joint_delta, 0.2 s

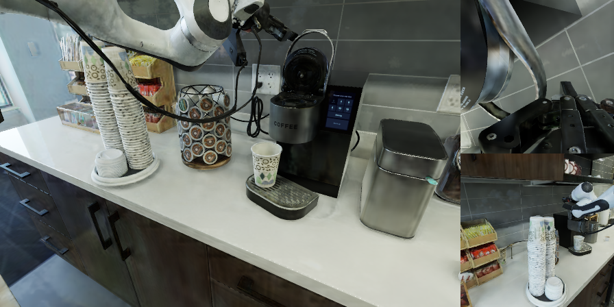R joints -6 29 -16 -76 -25 172 57, 859 -257 432, 83 -41 -36, 54 75 38, 0. Camera 167 -546 460, 71 52 -47, 58 -81 -2

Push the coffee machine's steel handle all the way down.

R484514522523522485467500
